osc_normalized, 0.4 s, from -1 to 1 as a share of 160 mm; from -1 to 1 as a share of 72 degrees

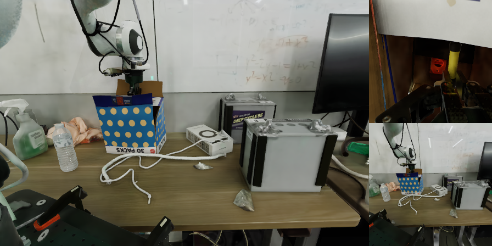R 654 320 197, -3 2 -100, 92 39 -2, 13. Camera -3 -250 425, 84 42 -34, 44 -90 -1

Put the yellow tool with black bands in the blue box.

[-0.024, 0.070, -0.273, 0.065, 0.028, -0.003, 1.00]
